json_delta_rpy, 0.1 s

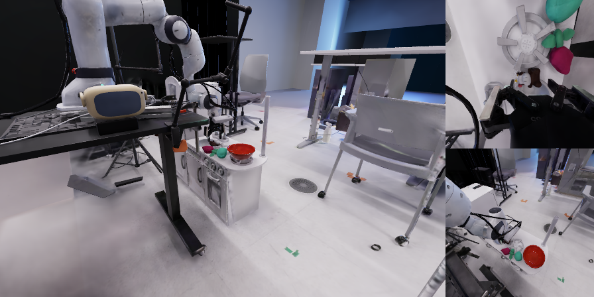R 590 108 44, -1 -2 -100, -100 -5 1, 87. Camera -37 -971 526, 49 77 -40, 84 -54 0

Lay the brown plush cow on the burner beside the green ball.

{"arm": {"position": {"x": -0.3, "y": -0.2, "z": -2.8}}}
